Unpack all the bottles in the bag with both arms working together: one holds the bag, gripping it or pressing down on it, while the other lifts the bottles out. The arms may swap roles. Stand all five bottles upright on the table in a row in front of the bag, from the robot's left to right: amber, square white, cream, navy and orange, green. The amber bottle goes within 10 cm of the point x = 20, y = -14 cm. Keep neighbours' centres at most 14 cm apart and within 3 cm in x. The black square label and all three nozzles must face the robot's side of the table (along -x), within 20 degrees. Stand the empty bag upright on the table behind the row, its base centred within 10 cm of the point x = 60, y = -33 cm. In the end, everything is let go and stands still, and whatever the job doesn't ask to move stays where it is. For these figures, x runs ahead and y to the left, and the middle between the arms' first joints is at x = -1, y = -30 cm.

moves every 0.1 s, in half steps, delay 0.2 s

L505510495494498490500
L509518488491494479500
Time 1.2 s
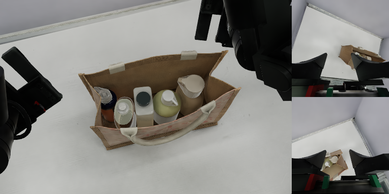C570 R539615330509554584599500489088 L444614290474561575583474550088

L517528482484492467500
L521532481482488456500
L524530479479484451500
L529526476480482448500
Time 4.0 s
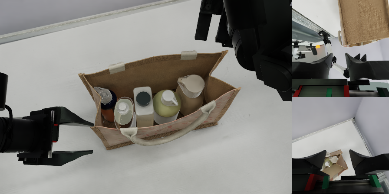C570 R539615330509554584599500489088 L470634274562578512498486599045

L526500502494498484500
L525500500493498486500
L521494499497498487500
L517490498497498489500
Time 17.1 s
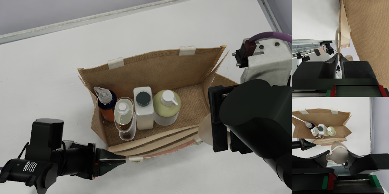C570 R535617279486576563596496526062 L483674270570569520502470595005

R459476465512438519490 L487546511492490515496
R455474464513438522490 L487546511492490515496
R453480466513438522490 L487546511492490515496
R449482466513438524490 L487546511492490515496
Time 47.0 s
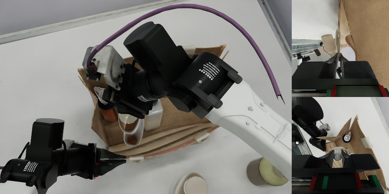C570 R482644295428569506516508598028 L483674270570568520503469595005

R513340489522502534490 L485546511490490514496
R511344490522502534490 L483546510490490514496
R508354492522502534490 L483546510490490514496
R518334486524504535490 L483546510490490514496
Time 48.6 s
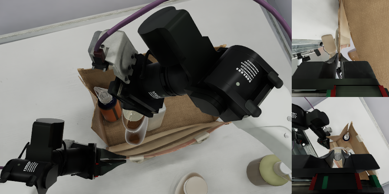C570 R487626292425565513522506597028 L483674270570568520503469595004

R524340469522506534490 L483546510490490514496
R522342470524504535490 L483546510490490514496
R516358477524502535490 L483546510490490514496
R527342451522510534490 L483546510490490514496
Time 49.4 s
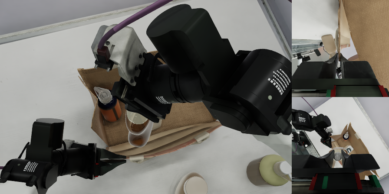C570 R489617287426565518528505596028 L483674270570568520503469595004

R526342455521510538490 L483546510490490514496
R523346458521508538490 L485546511490490514496
R515370442518514533490 L483546510490490514496
R512394427512524526490 L483546510490490514496
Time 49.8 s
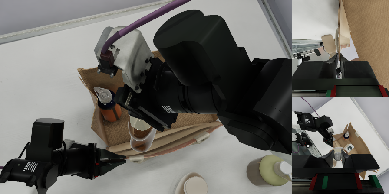C570 R491611283426563522531503595028 L483674270570568520503469595004

R512398412511528523490 L483546510490490514496
R506406409508530525490 L483546510490490514496
R507414423510536527490 L483546510490490514496
R503430437508542525490 L485546511490490514496
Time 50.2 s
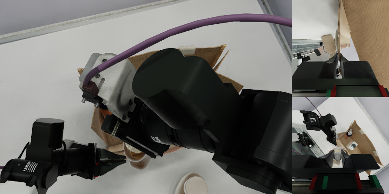C570 R488612270433570525537501593028 L483674270570568520503469595004

R508428461510536527490 L485546511490490514496
R503442464506536526490 L483546510490490514496
R496460468504536526490 L483546510490490514496
R487476462505538522490 L483546510490490514496
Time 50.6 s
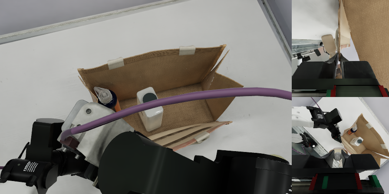C570 R487614259439572534547498588027 L483674270570568520503469595004

R488470466504530524490 L483546510490490514496
R479466468503532530490 L483546510490490514496
R473478475503534528490 L485546511490490514496
R468498471504536524490 L485546511490490514496
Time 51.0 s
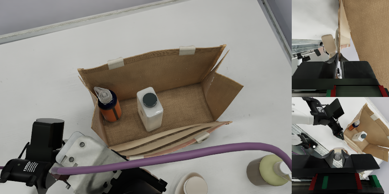C570 R485620251446574540556496583027 L483674270570568520503469595004

R467490477504530526490 L483546510490490514496
R462496478503530528490 L483546510490490514496
R457496483505532530490 L483546510490490514496
R453502480507534531490 L483546510490490514496
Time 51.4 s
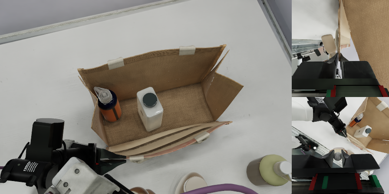C570 R483629244454576545564492577027 L483674270570568520503469595004

R456490485505528530490 L483546510490490514496
R452498488504526532490 L483546510490490514496
R451502496506528533490 L483546510490490514496
R449510498508530533490 L485546511490490514496
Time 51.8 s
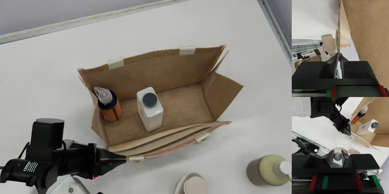C570 R478638239460576550570491570027 L483674270570568520503469595004

R453496498509524531490 L485546511490490514496
R449502508508520533490 L483546510490490514496
R447504522508518533490 L483546510490490514496
R447506532510518533490 L483546510490490514496
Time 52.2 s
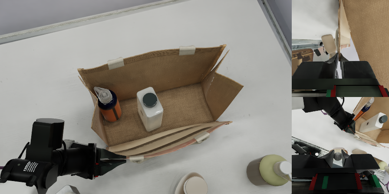C570 R474649237464575555576490564027 L483674270570568520503469595004

R449490532510516533490 L483546510490490514496
R456484526510514535490 L483546510490490514496
R465480524508512533490 L483546510490490514496
R473476524509512531490 L483546510490490514496
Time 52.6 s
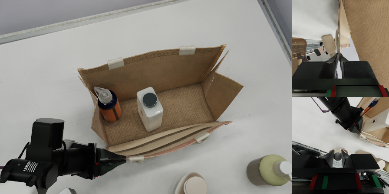C570 R470659237465574557578489562027 L483674270570568520503469595004

R476462523506510533490 L483546510490490514496
R479466517505508530490 L485546511490490514496
R482472514502506525490 L485546511490490514496
R481478510499504522490 L483546510490490514496
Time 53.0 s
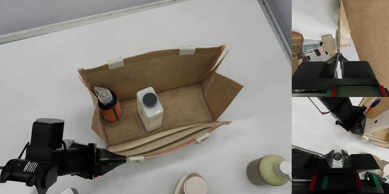C570 R470662239464570561580490559028 L483674270570568520503469595004

R480484507497504520490 L483546510490490514496
R483490504495504519490 L483546510490490514496
R484496500494502517490 L485546511490490514496
R484494498494502517490 L483546510490490514496
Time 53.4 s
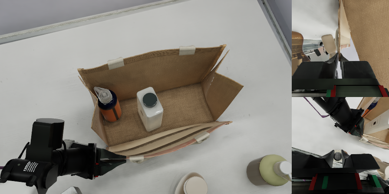C570 R469662241462567563581491558028 L483674270570568520503469595004

R485494494492500515490 L483546510490490514496
R485494494491500512490 L483546510490490514496
R487494493489500512490 L485546511490490514496
R487494493489500512490 L483546510490490514496
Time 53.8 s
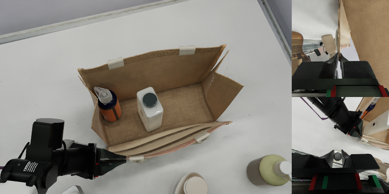C570 R469662242461565565581491557027 L483674270570568520503469595004

R488494491489500512490 L483546510490490514496
R488494491489500512490 L483546510490490514496
R488494491489500512490 L485546511490490514496
R487474493493500513490 L483546510490490514496
R487454493494500515490 L483546510490490514496
R487450495507500522490 L483546510490490514496
R486448499519500532490 L485546511490490514496
R486454499519500532490 L483546510490490514496
R486462499515500531490 L483546510490490514496
R481470501510500527490 L483546510490490514496
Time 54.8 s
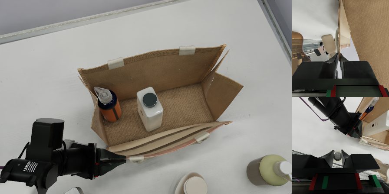C570 R469662242458560568581491558028 L483674270570568520503469595004

R480476505508502525490 L483546510490490514496
R485482502504502524490 L483546510490490514496
R486482497501500519490 L483546510490490514496
R490482491498498516490 L483546510490490514496
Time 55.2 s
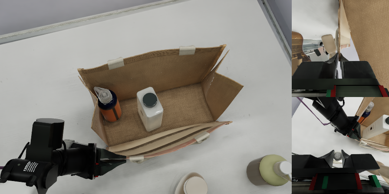C570 R468661243455553572582492556027 L483674270570568520503469595004

R491482487495496513490 L485546511490490514496
R491482487495496511490 L483546510490490514496
R491482485493496511490 L483546510490490514496
R493482486493496511490 L483546510490490514496
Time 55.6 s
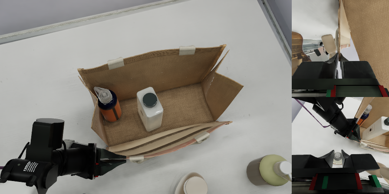C570 R468661244455550574583493556027 L483674270570568520503469595004

R493482486493496511490 L483546510490490514496
R493484488493498511490 L483546510490490514496
R490484489494498509490 L483546510490490514496
R490484491494498509490 L485546511490490514496
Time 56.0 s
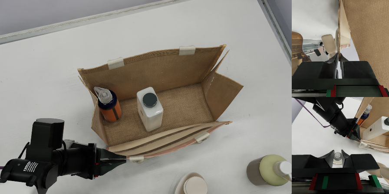C570 R468661243454550573582493556027 L483674270570568520503469595004

R492484492496498509490 L485546511490490514496
R491484494496500507490 L483546510490490514496
R493486496498500508490 L483546510490490514496
R497484503 L483546510490490514496
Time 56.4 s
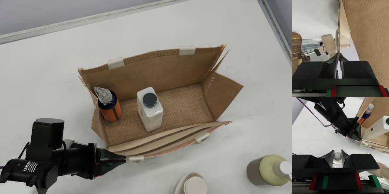C570 R467661242452552571581496558027 L483674270570568520503469595004

R498484508 L483546510490490514496
R498484508 L485546511490490514496
R498486508 L483546510490490514496
R498486508 L483546510490490514496
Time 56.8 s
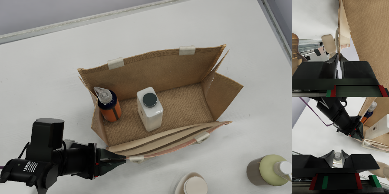C570 R467661241451552570581497558027 L483674270570568520503469595004

R498486508 L483546510490490514496
R500486508 L483546510490490514496
R500486508 L483546510490490514496
R502488509 L483546510490490514496
R502488509 L485546511490490514496
R502488509 L483546510490490514496
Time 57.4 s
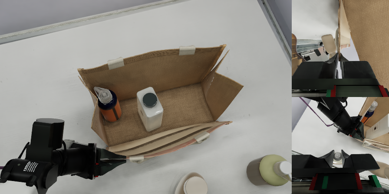C570 R467661241451552570581498558027 L483674270570568520503469595004

R502490509 L483546510490490514496
R502490507 L483546510490490514496
R502492507 L483546510490490514496
R502494507 L483546510490490514496
R500496506 L483546510490490514496
R501498504 L485546511490490514496
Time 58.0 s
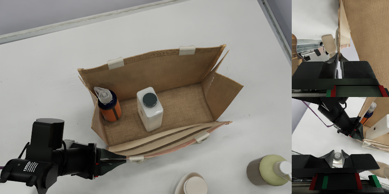C570 R467660241451551571582499558027 L483674270570568520503469595004

L485546511490490514496
L483546510490490514496
L483546510490490514496
L483546510490490514496
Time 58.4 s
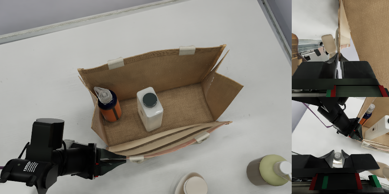C570 R467660242451550571582498558027 L483674270570568520503469595004

R498488500 L483546510490490514496
R498476500 L483546510490490514496
R498466500 L483546510490490514496
R500460500 L485546511490490514496
R506470500504500499490 L483546510490490514496
R510480500509500498490 L483546510490490514496
R512490503516500502490 L483546510490490514496
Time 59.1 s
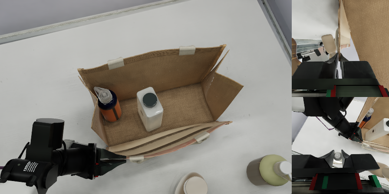C570 R465654242449549571582501558027 L483674270570568520503469595004

R510496500521500507490 L483546510490490514496
R507504498524500510490 L483546510490490514496
R501512494526498513490 L483546510490490514496
R495518495522500512490 L485546511490490514496
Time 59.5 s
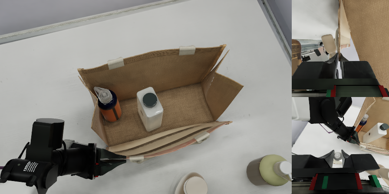C570 R467652243448541575582499557027 L483674270570568520503469595004

R493520494516500512490 L485546511490490514496
R493516496510500509490 L483546510490490514496
R495516495506500508490 L483546510490490514496
R498522493 L483546510490490514496
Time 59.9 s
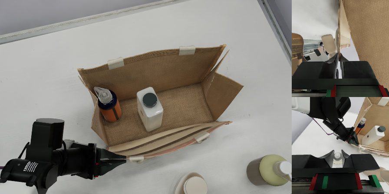C570 R467654243447532578582497557027 L483674270570568520503469595004

R500528492 L483546510490490514496
R500528490 L483546510490490514496
R500524490 L483546510490490514496
R500522490 L483546510490490514496
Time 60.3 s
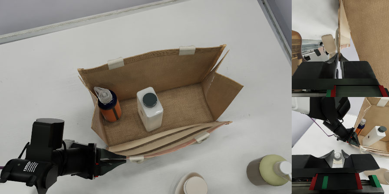C570 R466654243446529579583499556027 L483674270570568520503469595004

R500522490 L483546510490490514496
R502524490 L483546510490490514496
R502522492 L485546511490490514496
R501516494 L485546511490490514496
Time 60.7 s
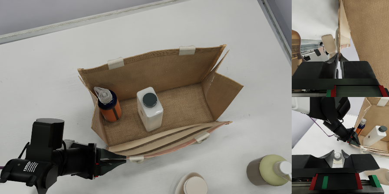C570 R466655243446529579582499557027 L483674270570568520503469595004

R499510498 L483546510490490514496
R498506500 L483546510490490514496
R498506500 L483546510490490514496
R498508500 L483546510490490514496
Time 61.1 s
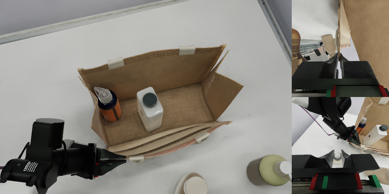C570 R467656242446529579582499557027 L483674270570568520503469595004

R498508500 L483546510490490514496
R498508500 L483546510490490514496
R498508500 L483546510490490514496
R498508500 L483546510490490514496
R498508500 L483546510490490514496
R500506500 L485546511490490514496
R500506500 L485546511490490514496
L483546510490490514496
L483546510490490514496
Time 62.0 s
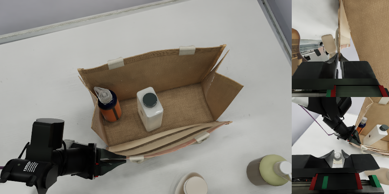C570 R467657242446529579582498557027 L483674270570568520503469595004

L483546510490490514496
R500514500 L483546510490490514496
R500526500 L483546510490490514496
R500526500 L483546510490490514496
R498520500 L485546511490490514496
R496506499500498502530 L485546511490490514496
R498506500498498500530 L483546510490490514496
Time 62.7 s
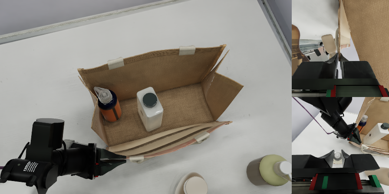C570 R467659242446529579582498557027 L483674270570568520503469595004

R498506500498498500528 L483546510490490514496
R504514499500498494500 L483546510490490514496
R506516500500498492500 L483546510490490514496
R506516500500498490500 L483546510490490514496
